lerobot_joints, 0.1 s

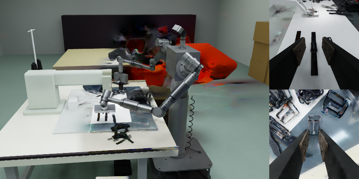R joints 105 -70 -76 -91 41 108 -42, 412 -521 12, 1 0 -100, 76 -65 1, 18. L joints 45 94 -79 -61 -76 72 69, 557 108 52, -2 -81 -59, -100 2 0, 34. Camera 504 1777 839, -9 -93 -34, -99 10 0
{"right_j1.pos": 105.0, "right_j2.pos": -70.3, "right_j3.pos": -76.1, "right_j4.pos": -90.5, "right_j5.pos": 41.2, "right_j6.pos": 108.1, "right_j7.pos": -41.9, "right_grip.pos": 23, "left_j1.pos": 44.6, "left_j2.pos": 94.3, "left_j3.pos": -79.2, "left_j4.pos": -60.8, "left_j5.pos": -76.1, "left_j6.pos": 71.7, "left_j7.pos": 69.1, "left_grip.pos": 44}

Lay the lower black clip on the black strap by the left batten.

{"right_j1.pos": 105.2, "right_j2.pos": -70.2, "right_j3.pos": -75.9, "right_j4.pos": -90.9, "right_j5.pos": 41.4, "right_j6.pos": 108.6, "right_j7.pos": -41.7, "right_grip.pos": 19, "left_j1.pos": 44.6, "left_j2.pos": 94.3, "left_j3.pos": -79.2, "left_j4.pos": -60.8, "left_j5.pos": -76.1, "left_j6.pos": 71.7, "left_j7.pos": 69.1, "left_grip.pos": 44}
